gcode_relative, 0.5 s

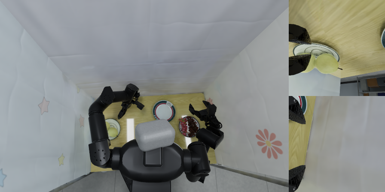R 380 -340 244, 80 21 -57, 26 -97 1, 92. L 278 234 64, -69 42 -59, -49 33 81, 21. Camera 57 45 1373, 30 0 -95, 3 -100 1

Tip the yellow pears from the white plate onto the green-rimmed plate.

T2 G91 G1 X7.5 Y8.4 Z1.7 A0.4 B-0.1 C-2.4 S22.2
